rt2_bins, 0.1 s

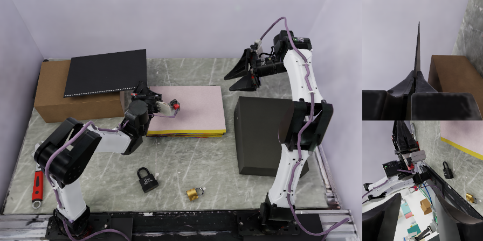R 398 -186 263, 14 88 -45, -14 -44 -89, 48. L 446 109 186, 98 -19 -6, -8 -9 -99, 2. Camera -186 5 971, 52 -3 -85, -2 -100 2

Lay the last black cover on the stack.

0 126 130 131 131 131 129 112 118 123 131 124 127 114 255
